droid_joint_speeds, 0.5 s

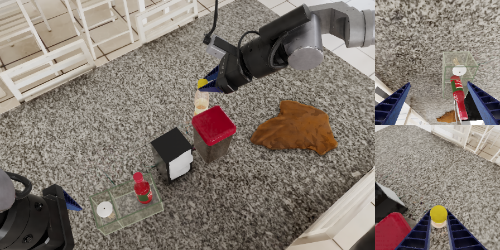R joints -59 -53 66 -86 -67 25 -85, 530 -88 175, 54 54 -65, 70 -71 0, 27. L joints -36 67 -33 -79 89 78 -1, 361 334 141, -4 -24 -97, 99 -16 0, 103. Camera 121 230 770, 46 -30 -84, -55 -83 0

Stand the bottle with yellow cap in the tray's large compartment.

[-0.03, -0.06, -0.03, -0.09, 0.01, 0.07, 0.06, 0.87, 0.10, 0.10, 0.05, -0.09, 0.06, -0.01, 0.02, 0.00]
